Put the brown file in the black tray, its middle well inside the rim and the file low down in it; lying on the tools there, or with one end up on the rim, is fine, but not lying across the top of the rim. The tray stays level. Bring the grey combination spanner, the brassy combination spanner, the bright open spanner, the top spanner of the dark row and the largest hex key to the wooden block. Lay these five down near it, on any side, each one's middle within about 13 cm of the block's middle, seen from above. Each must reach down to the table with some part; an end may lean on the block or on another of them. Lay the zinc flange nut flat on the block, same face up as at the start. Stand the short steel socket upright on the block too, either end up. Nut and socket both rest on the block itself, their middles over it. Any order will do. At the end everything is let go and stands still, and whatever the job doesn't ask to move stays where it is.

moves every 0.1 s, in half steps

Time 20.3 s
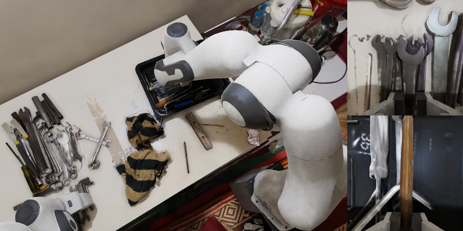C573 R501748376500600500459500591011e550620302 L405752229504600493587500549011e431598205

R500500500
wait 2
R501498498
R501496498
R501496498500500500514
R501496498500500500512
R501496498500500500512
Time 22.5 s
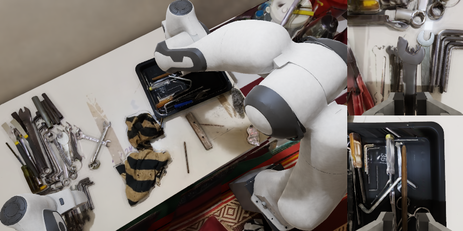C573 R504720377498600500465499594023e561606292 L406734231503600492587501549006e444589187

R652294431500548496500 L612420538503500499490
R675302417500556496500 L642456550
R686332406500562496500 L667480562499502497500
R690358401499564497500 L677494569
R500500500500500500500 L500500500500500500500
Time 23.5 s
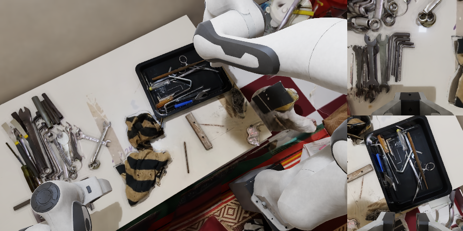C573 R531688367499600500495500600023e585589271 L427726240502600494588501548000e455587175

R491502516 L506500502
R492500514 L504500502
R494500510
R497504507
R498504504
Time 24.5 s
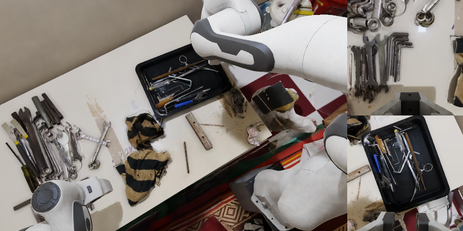C573 R530689369500600500495500600023e583590273 L427726241502600494588501547000e455587175

hold
hold
R506492496500502500500 L496500500500502500522
R511484494500504500500 L492500499500502500522
R537468483500514500500 L467500495500500500519
R563454472500522500500 L446500490
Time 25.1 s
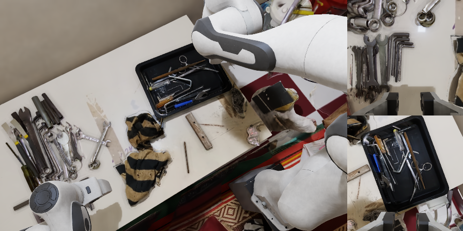C573 R531688369499600500497500600023e585589271 L426726240503600495588500547023e454587175

R607454451500538500500 L415504486499500497500
R643464431500550500500 L390506483
R671478415499558497500 L385528485
R685488403499564497500 L389550486494500500500
R687492398501566498500 L418574494492502499500
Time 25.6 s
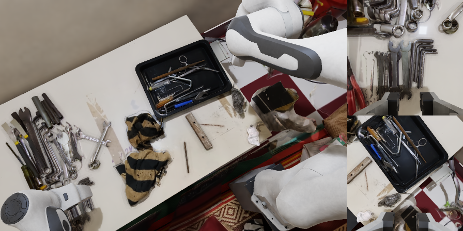C573 R556683362499600498527502596023e597587260 L410727236504600497588498548022e450587178

R684494394502566496500 L442592500491502501500
R682494396502566496500 L465582507492502499500
R677494396503566497500 L477568508492502499500
R676494400503566497500 L483544510494502500500
R673494401503566497500 L486526514
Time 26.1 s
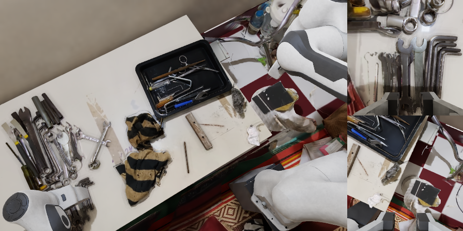C573 R590683349499600497563503578023e609589240 L406737235504600494588499548022e442590191

R667496405504566495500 L489516515
R659496408502564494500 L492512514
R633498419502554494500 L493510512
R606498431502546494500 L494512510
R566500450502532494500 L494512508
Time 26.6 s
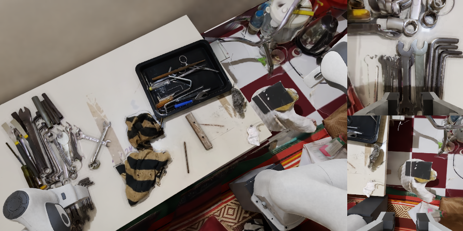C573 R618682337497600498585503552023e610594224 L405738236504600494588499547022e441591193

R537500463500522494500 L495510507
R515502474499512493500 L497506503
R506502481499508491500 L496502500
R503502482499506491500
R503502482499504491500
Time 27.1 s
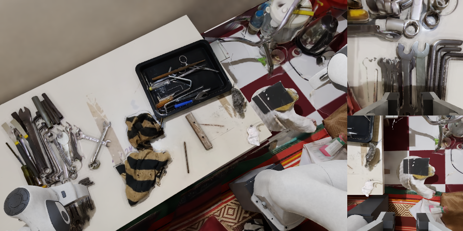C573 R621682335497600498588503548023e609595221 L404740237504600493588499547022e440592195

R502502484500504494500 L501496498
R502502484500504494500 L503496499
R502500486500504494500 L503496499
R501498487 L503496499
R499498491 L503496499
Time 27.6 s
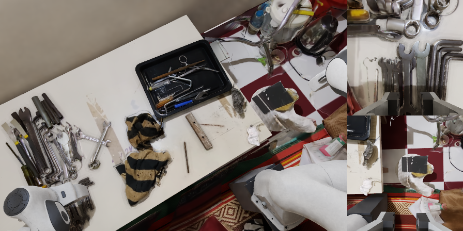C573 R621682333500600498589501546023e609596220 L404740236504600493588499547022e440592195

R500498496 L503496499
L503496499
L503496499
L503496499
L503498499
L503498497
L503498497
L503500497
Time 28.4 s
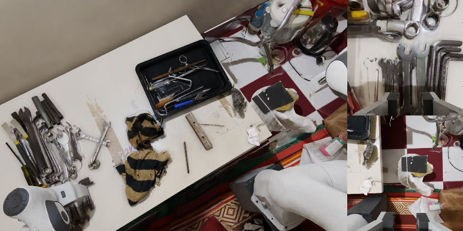C573 R621682332500600499589500546023e609596218 L404739237504600493588499547022e440592195

L503500497
hold
hold
hold
hold
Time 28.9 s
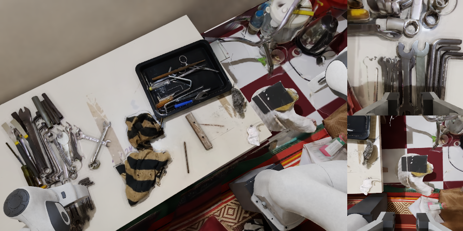C573 R621682332500600499589500546023e609596219 L405739236504600493588499547022e440592195

hold
R500498504
R500496504
R500496504
R500498504 L499506502
L497512503502500501500
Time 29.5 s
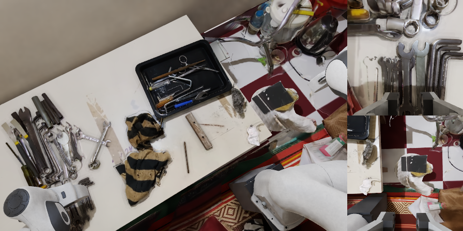C573 R621682333501600498589500546023e609596219 L405739236504600493588499547022e440592195

L497514503
L494518504506500502500
L490524502507500503500
L488528502509500504500
L487532499507502503500
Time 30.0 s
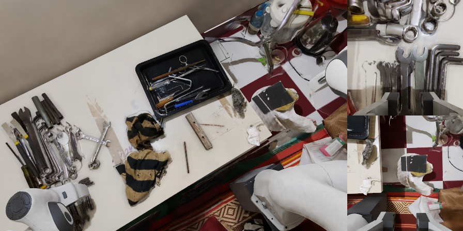C573 R621682333501600498589500546023e609596219 L404740238502600498588499548022e440592196

L487534499506502502500
L487530499
L490532498
L490532498
L491528501
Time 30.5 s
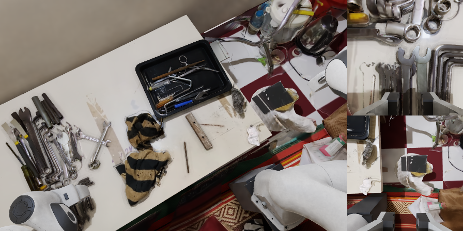C573 R621682333501600498589500546023e609596219 L404743237500600501588499548022e437594199

L491530501
L490532502
L490530504
L490532504
L489534506
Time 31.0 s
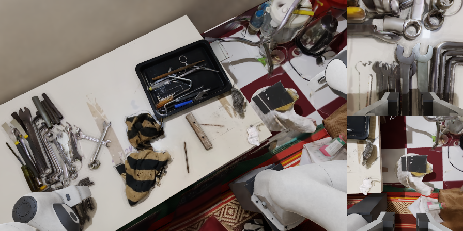C573 R621682333501600498589500546023e609596219 L405745237500600501588499548022e435595202

L489532506
L487534505
L487536505
L487534505
L487532505
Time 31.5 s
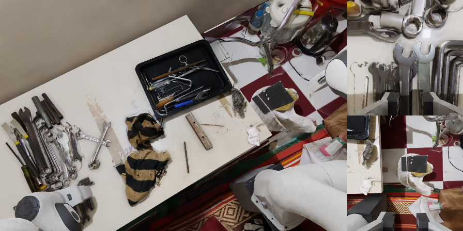C573 R621682333501600498589500546023e609596219 L405748237500600501588499548022e433597204

L489532506
L489530506
L490528504
L488524504
L488522504
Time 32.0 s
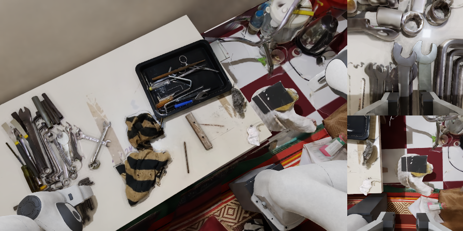C573 R621682333500600498589500546023e609596219 L405750237500600501588499548022e431599206

L488520504
L490518504
L490518504
L490516504
L492514503
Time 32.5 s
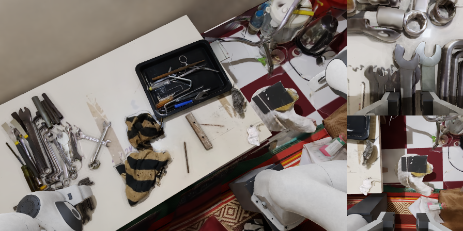C573 R621682333500600498589500546023e609596219 L404751238501600500588499547022e430600207

L495508502
hold
hold
hold
L503500497
L503500499500500500478
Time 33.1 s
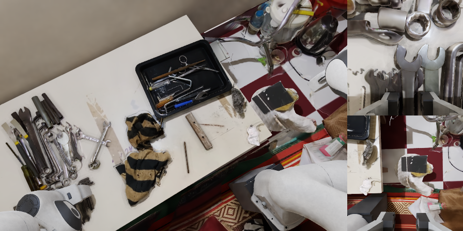C573 R621682333500600498589500546023e609596219 L403752238501600501588499547017e429600208

L503500497500500500478
L505502498500500500488
L505500498500500500488
L505500498500500500488
L503500497
L503500497
L503500497
L503500497
L503500497
L503500497
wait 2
L502494496
L502488496
L502456496
L502422496
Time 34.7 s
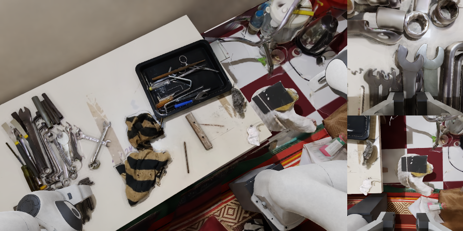C573 R621682333500600498589500546023e609596219 L403752238501600500588499547012e430599206

L506380500
L510344506
L542342519
L574354526504500502490
L621394537
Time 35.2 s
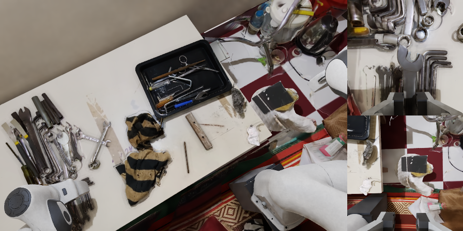C573 R621682333500600498589500546023e609596219 L407733242501600499589499546012e444590191

L654430546
L680456557
L690472563502500501490
L692478569
L690480570500500500490
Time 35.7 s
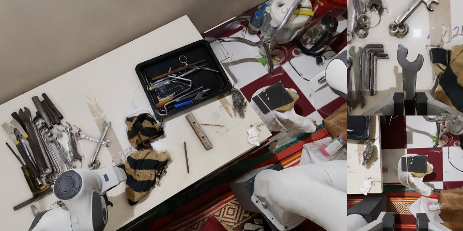C573 R621682333500600498589500546023e609596219 L441729252501600500590500544012e455588185

L686478575
L683480582
L682484588500498500490
L683488591
L684492593
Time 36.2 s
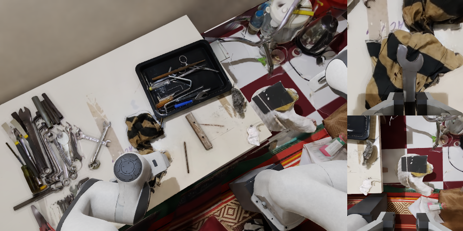C573 R621682333500600498589500546023e609596219 L476727264501600502591499542012e461589191

L683494595496500500490
L683498597
L682500599
L667514593
L652524589498498504490
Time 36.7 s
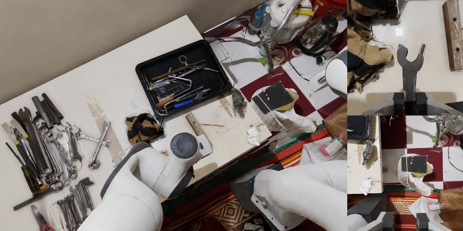C573 R621682333500600498589500546023e609596219 L511727277503600501591497541012e466595207

L610546574
L574564563500498506490
L533580551500496506490
L508588542501496507490
L497586538504496506490
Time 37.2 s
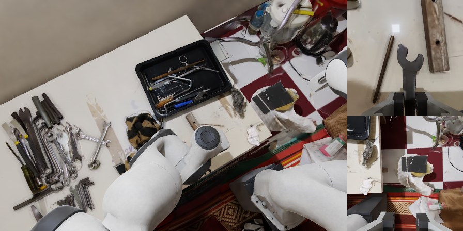C573 R621682333500600498589500546023e609596219 L524741282503600498591498541012e472606222

L494580534504498506490
L495560533507498505490
L497544533507498505490
L497520533508498506490
L495504533508498506490
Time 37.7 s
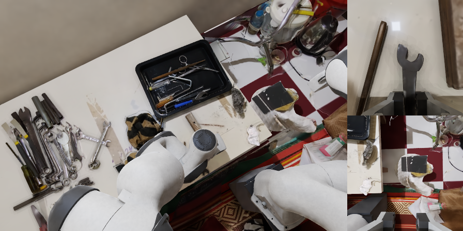C573 R621682333500600498589500546023e609596219 L524753282503600497591499541012e475614230

L495492533508500506490
L492488529508500506490
L492488529508500506490
L490488528507498505490
L492490525507498505490
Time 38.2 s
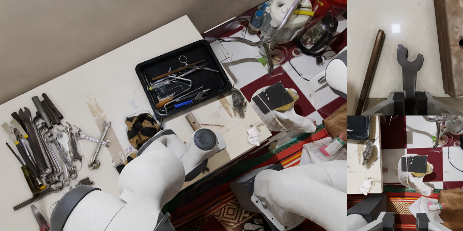C573 R621682333500600498589500546023e609596219 L524753285502600499591499541012e475614230

L496492516e512496492
L498494506
L501494498
L502494496
L498494495
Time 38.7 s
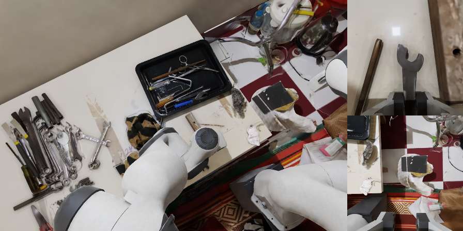C573 R621682333500600498589500546023e609596219 L524753286501600501591499541012e477614230

L495494496
L494494498
L497494497
L497496497
L496496494
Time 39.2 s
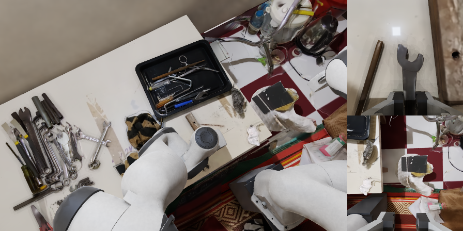C573 R621682333500600498589500546023e609596219 L524752287501600501590499543012e477614230

L496498494
L496500494
L498500495
hold
hold
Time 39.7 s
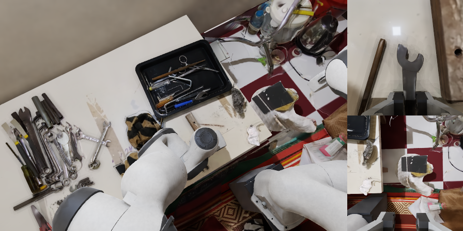C573 R621682333500600498589500546023e609596219 L524752286501600501591499542012e477614229

hold
hold
L500500500500500500514
L500500500500500500510
L500500500500500500509
hold
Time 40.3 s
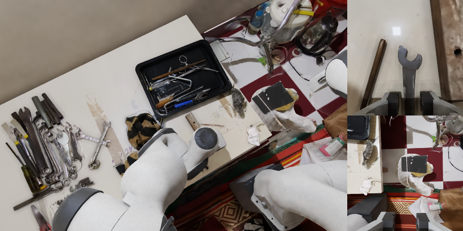C573 R621682333500600498589500546023e609596219 L524752286501600501591499542020e477613229

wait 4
L500494500
L502488501
L502456501
L502424501
L497388497
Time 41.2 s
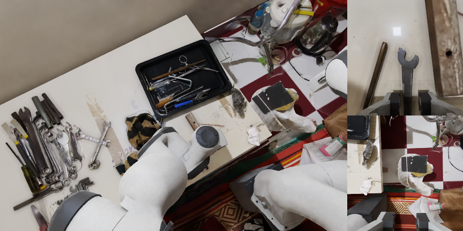C573 R621682333500600498589500546023e609596219 L524747286500600500591500542019e476611226

L488362493
L456370475
L427388461
L385430437498500499500
L353462420
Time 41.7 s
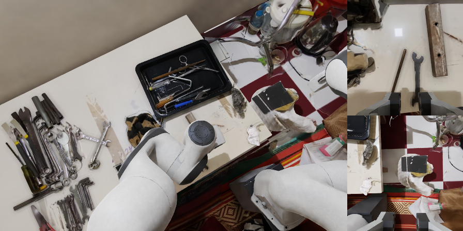C573 R621682333500600498589500546023e609596219 L515727282501600499591500542019e469598211

L330484408499500497500
L319494404
L316494407506502496500
L316490411508502497500
L316488415508502497500
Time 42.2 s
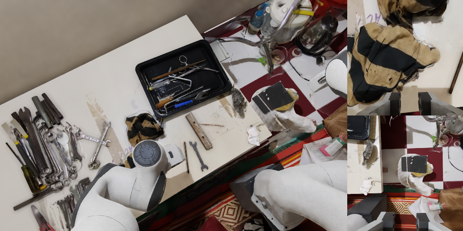C573 R621682333500600498589500546023e609596219 L482728266503600495591499542019e462590195

L314486421509502499500
L313486423509502499500
L315488424509502499500
L318488422507502499500
L320490421506502500500
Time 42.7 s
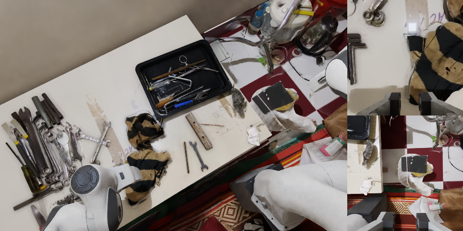C573 R621682333500600498589500546023e609596219 L447727250505600496591497542019e457587181

L326494424506502500500
L330500423
L357524432
L382546440
L428568453
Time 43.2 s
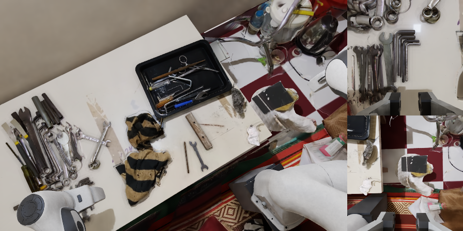C573 R621682333500600498589500546023e609596219 L421729235507600499590494542019e452587177

L460584462
L482576475
L490560487
L489540500
L490522509
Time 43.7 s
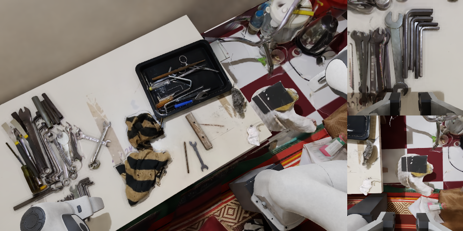C573 R621682333500600499589500546023e609596219 L419739229507600498591495542019e446589189

L488512514
L488508519
L488506519
L488506519
L491506518
